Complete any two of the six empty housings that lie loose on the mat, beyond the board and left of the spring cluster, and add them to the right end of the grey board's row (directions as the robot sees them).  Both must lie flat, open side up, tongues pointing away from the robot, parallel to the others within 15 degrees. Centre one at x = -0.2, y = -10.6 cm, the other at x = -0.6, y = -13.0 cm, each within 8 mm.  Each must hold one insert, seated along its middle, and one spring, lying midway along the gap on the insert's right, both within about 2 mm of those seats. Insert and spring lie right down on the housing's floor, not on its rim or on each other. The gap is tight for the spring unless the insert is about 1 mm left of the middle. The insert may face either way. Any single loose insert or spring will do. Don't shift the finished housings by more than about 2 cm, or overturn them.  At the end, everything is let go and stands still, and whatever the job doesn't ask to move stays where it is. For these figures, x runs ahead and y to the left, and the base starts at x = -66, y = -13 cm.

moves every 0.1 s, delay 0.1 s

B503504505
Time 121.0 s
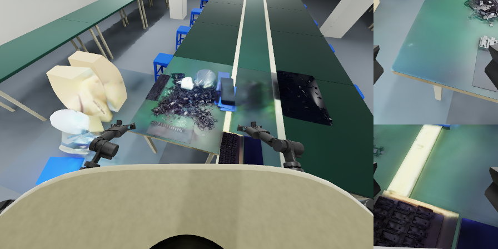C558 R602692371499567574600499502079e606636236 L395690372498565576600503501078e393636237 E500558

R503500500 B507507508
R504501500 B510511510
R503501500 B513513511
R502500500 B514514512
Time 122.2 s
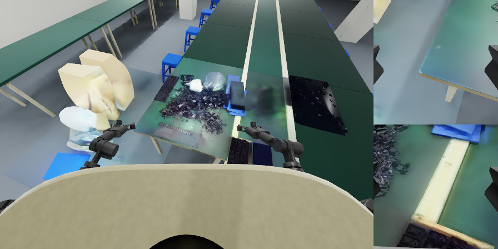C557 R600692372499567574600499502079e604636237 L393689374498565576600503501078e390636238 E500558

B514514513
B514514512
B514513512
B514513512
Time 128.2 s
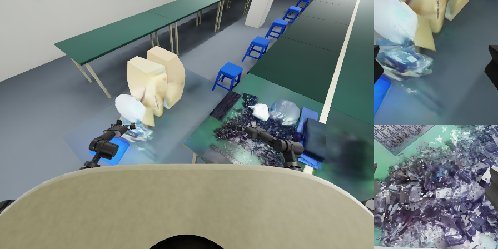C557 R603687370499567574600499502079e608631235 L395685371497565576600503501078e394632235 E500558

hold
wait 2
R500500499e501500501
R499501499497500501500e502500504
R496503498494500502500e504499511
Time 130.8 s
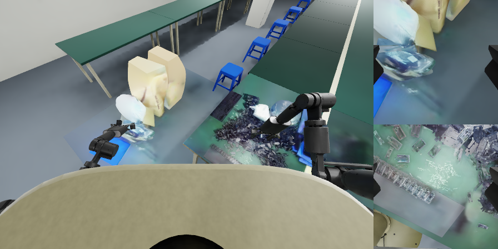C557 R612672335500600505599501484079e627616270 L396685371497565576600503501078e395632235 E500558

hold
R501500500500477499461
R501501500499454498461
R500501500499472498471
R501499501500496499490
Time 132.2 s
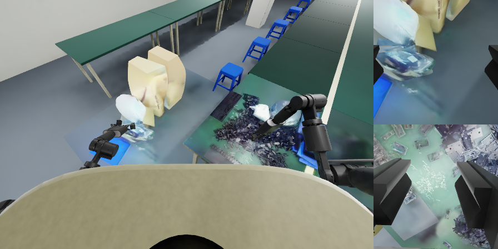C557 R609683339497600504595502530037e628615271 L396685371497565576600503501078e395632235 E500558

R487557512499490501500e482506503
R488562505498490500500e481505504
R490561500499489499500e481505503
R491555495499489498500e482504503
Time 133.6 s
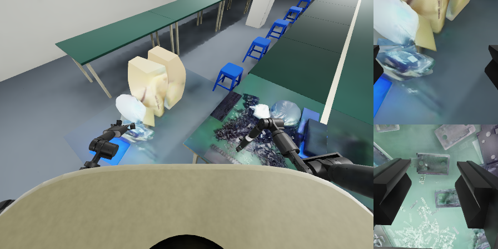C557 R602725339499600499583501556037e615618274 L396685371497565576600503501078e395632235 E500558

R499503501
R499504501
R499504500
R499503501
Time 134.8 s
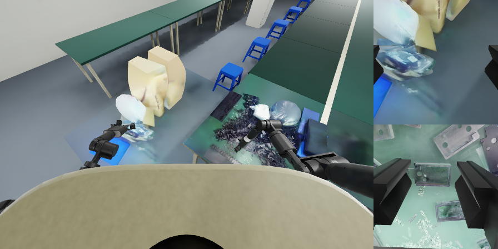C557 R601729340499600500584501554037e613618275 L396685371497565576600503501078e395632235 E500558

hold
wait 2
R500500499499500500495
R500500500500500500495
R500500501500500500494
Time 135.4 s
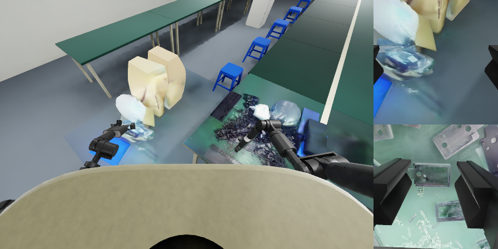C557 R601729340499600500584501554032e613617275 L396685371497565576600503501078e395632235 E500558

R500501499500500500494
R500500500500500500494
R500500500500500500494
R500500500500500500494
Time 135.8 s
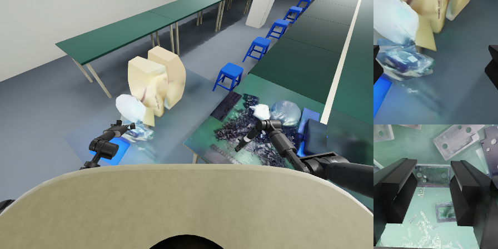C557 R601729340499600500584501554027e613617275 L396685371497565576600503501078e395632235 E500558

R500501500500500500495
R500501500500500500495
R500496499500500500507
R500492500
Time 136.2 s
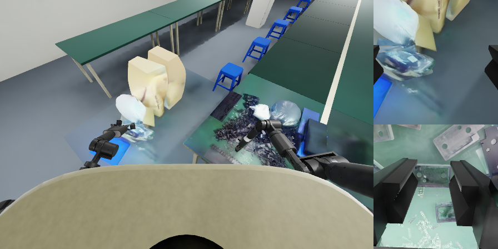C557 R601728341499600500584501554026e614618274 L396685371497565576600503501078e395632235 E500558

R501483493
R503474485
R503472483
R503472483
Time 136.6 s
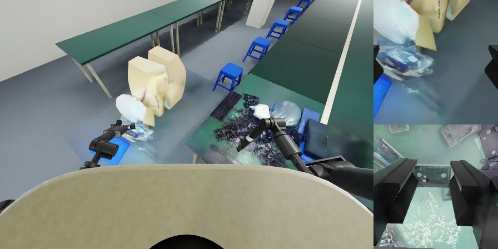C557 R601718336499600501584501554026e618620269 L396685371497565576600503501078e395632235 E500558

R503486489499523500500
R501497497500547500500
R500501499500552500500
R499501499500551500500
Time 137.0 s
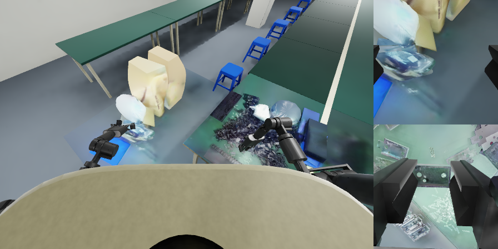C557 R603714333499600500600501500026e616623264 L396685371497565576600503501078e395632235 E500558

R499501499500551500500
R498501499499552500500
R498501499499552501500
R500501500500552500500
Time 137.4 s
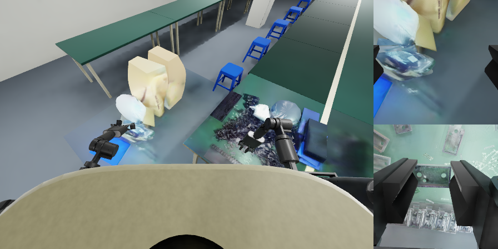C557 R603714333500600500568500427026e605625263 L396685370497565576600503501078e395632235 E500558

R500501500500552500500
R500500500500552500500
R498501499500551500500
R499501500500551500500
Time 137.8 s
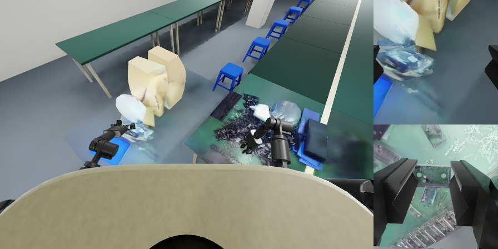C557 R603714333500600500493500400027e592625264 L396685371497565576600503501078e395632235 E500558

R499501500500551500500
R499500500500552500500
R498500500500528500500
R499500500500504500500
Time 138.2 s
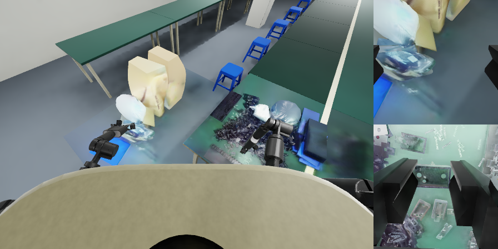C557 R602715332500600499433499425026e582623266 L396685371497565576600503501078e395632235 E500558

hold
hold
hold
R502505493e501504492
R508514474500501500500e506513473
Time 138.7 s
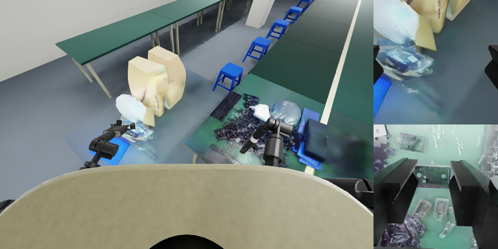C557 R602715332500600500434500425026e582625262 L396685370497565576600503501078e395632235 E500558

R513521452e512520451
R513523436e515520436
R510518433500498500500e515515432
R503513440500497500500e513508439
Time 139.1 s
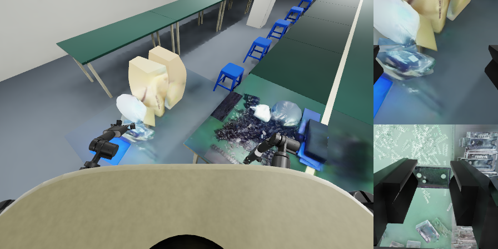C557 R607723308499600500434500425026e587630244 L396685371497565576600503501078e395632235 E500558

R501507460e509503461
R500503483e504501486
R500501497
hold
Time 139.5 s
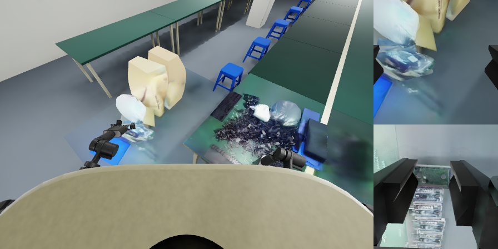C557 R607725298500600499435499424026e590632231 L396685371497565576600503501078e395632235 E500558

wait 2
R500502500
R500503500
R500503501
R500504501
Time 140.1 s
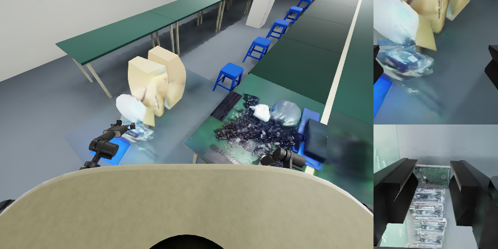C557 R607726298500600500435500424026e590632231 L396685371497565576600503501078e395632235 E500558

R501504501
R501504500
R500504500
R500503501
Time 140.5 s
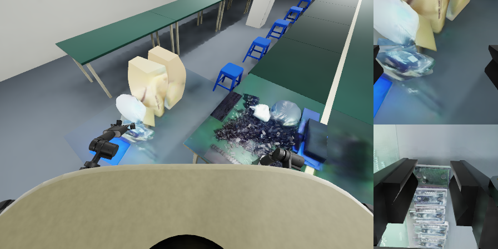C557 R608727298500600500435500424026e590632231 L396685371497565576600503501078e395632235 E500558

R500503501
R500502500
hold
hold
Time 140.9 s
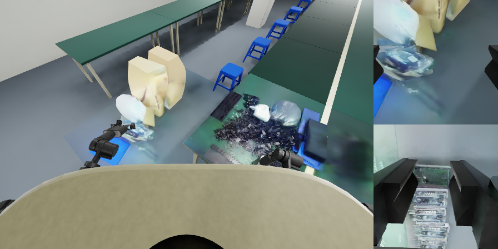C557 R607728299500600500435500424026e590632232 L396685371497565576600503501078e395632235 E500558

hold
hold
R500501500500499500514
R500501500500499500514
R500500500500500500511
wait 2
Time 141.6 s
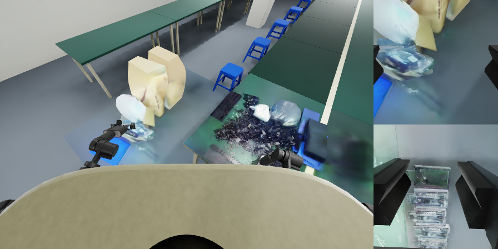C557 R608728299500600500435500424038e590632232 L396685371497565576600503501078e395632235 E500558

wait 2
R500496500
R500492500
R496480508
R492470516
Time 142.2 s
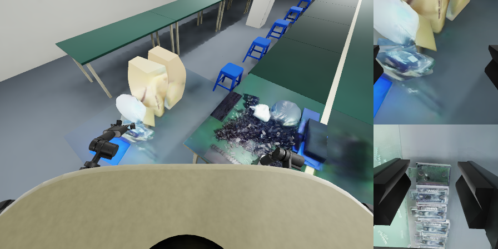C557 R607724299500600500435500424038e592632232 L396685371497565576600503501078e395632235 E500558

R495481511500477500500
R498495503500453500500
R501500499499447500500
R501500499499448500500
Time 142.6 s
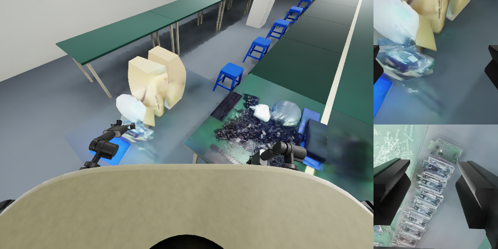C557 R605719303499600500486500401038e601632233 L396685371497565576600503501078e395632235 E500558

R502500500500448500500
R501501500500448500500
R502500500500448500500
R502500500500448500500
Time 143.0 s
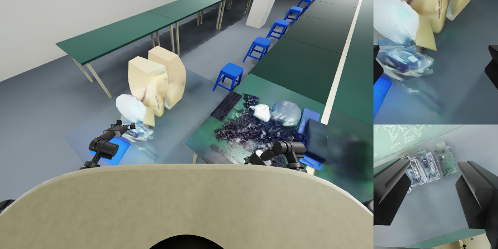C557 R606719302499600499563500423038e618629234 L396685371497565576600503501078e395632235 E500558

R502500501501472500500
R501500501501496500500
hold
hold
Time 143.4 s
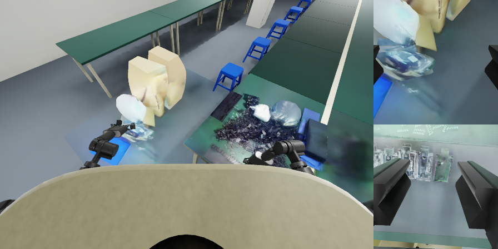C557 R607719303499600500581501441038e624627237 L396685371497565576600503501078e395632235 E500558

hold
R500502505500498500500e497501505
R497506517500494500500e490502516
R492511531500490500500e481503529
R485513543501485500500e474502539
R478512547501481500500e470499545
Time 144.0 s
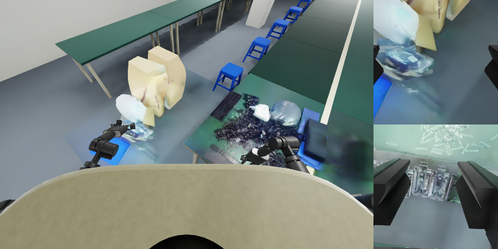C557 R603723314499600500589501454038e618627246 L396685371497565576600503501078e395632235 E500558

R474508545500480500500e470495545
R474506538500481500500e472492542
R477501532500483500500e478491532
R485500519500489500500e486493521
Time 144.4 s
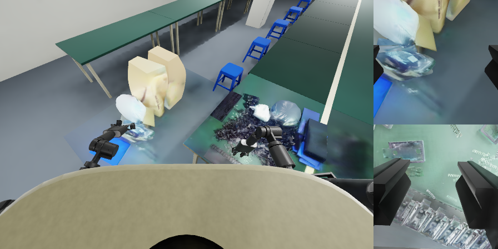C557 R593726330499600499598500482038e607626261 L396685370497565576600503501078e395632235 E500558

R493500507500496500500e495498507
hold
hold
hold
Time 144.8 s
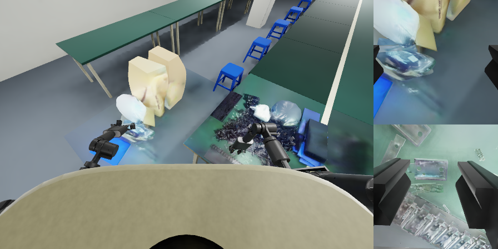C557 R591726332499600500599501486038e605624265 L396685370497565576600503501078e395632235 E500558

hold
R500502500
R500503500
R499503500
R499503500
R499504500
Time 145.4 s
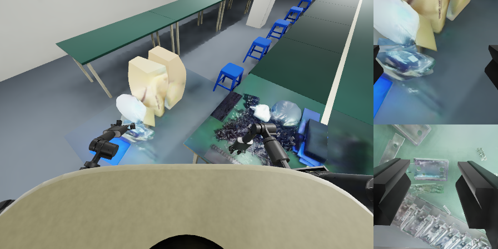C557 R591727332499600500599500486038e604624265 L396685370497565576600503501078e395632235 E500558

R499504500
R499503501
R499503501
R499503500
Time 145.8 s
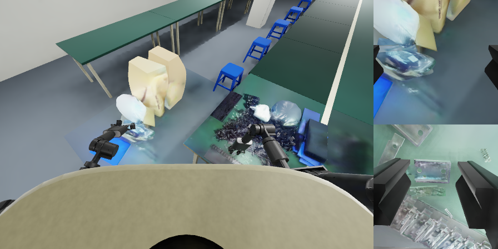C557 R591728332499600500599500486038e604624266 L396685370497565576600503501078e395632235 E500558

R499502500
hold
hold
hold
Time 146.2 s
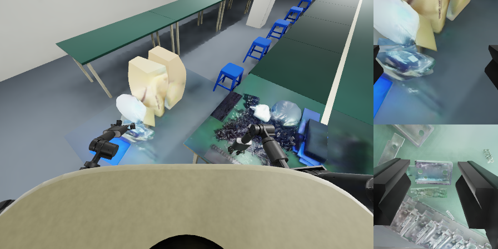C557 R590729332499600500599500486038e604624266 L396685370497565576600503501078e395632235 E500558

R500500500500500500495
R500500500500500500495
R500500500500500500494
R500500500500500500494
R500500500500500500494
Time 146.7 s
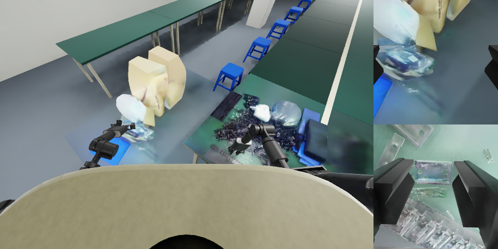C557 R590729332499600500599500486030e604624266 L396685370497565576600503501078e395632235 E500558

R500500500500500500494
R500500500500500500494
R500501500500500500495
R500500500500500500495
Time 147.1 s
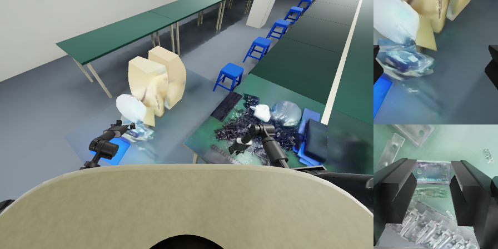C557 R590729332499600500599500486027e604624266 L396685371497565576600503501078e395632235 E500558

R500496500500500500507
R500492500
R504483493
R508475486
